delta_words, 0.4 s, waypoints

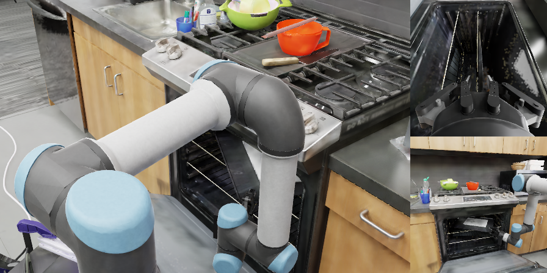R 145 937 1152, 31 0 95, 0 -100 0, 41. Camera 649, 0 52 85, 100 0 0

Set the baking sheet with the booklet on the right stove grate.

R right 6 away 18 tipaway 0 close 1
